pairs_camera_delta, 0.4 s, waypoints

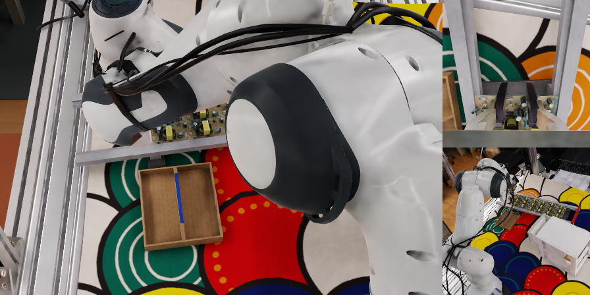R -151 -52 1031, -4 44 89, -17 -88 43, 22. Camera 892, 2 -54 -84

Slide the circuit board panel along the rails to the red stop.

position x=+53 y=-8 z=+5 rotation rx=+0.0 ry=-0.3 rz=+0.2 grip=-1
